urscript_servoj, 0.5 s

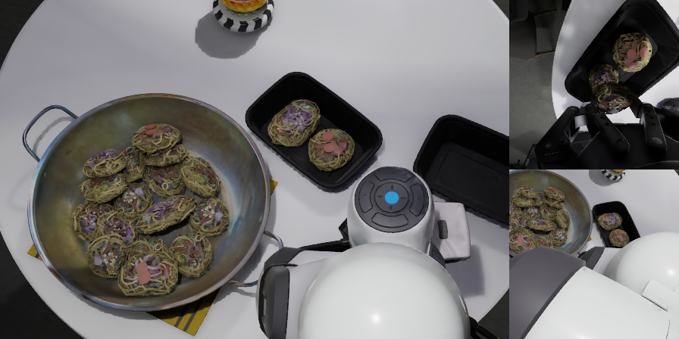R joints -20 17 -22 -142 -2 168 38, 372 -367 92, 6 -20 -98, 97 25 0, 54. Camera 141 -13 1105, 40 -25 -88, -53 -85 0
servoj([-0.3404, 0.2940, -0.3923, -2.4817, -0.0353, 2.9344, 0.6563])
rq_move(97)

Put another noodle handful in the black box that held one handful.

servoj([-0.4016, 0.3717, -0.3287, -2.4689, 0.0165, 3.0050, 0.6105])
rq_move(213)
